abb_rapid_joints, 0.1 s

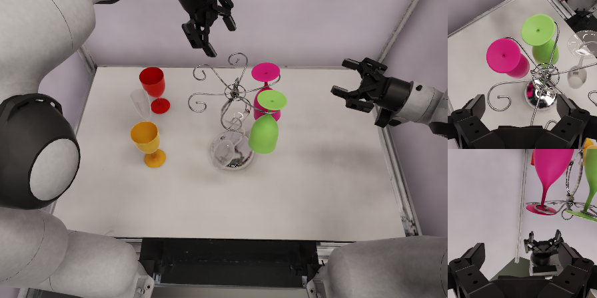R joints 6 -13 -35 -150 84 93 -9, 453 -265 369, 42 91 2, -90 42 -9, 85. L joints -7 -2 -10 -103 -29 101 65, 494 30 438, -14 -46 -88, -86 49 -12, 85. Camera -98 9 947, 50 2 -87, 3 -100 -1
T_ROB_R: MoveAbsJ [6.4,-12.7,-34.9,-149.8,83.9,92.9,-9.0], vmax, fine, tool0;
T_ROB_R: g_MoveTo 84.8;
T_ROB_L: MoveAbsJ [-7.4,-1.9,-10.0,-103.4,-29.4,100.6,64.8], vmax, fine, tool0;
T_ROB_L: g_MoveTo 84.8;

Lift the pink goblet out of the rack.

T_ROB_R: g_MoveTo 85.0;
T_ROB_L: MoveAbsJ [-10.9,5.7,-13.2,-94.6,-19.9,98.9,60.7], vmax, fine, tool0;
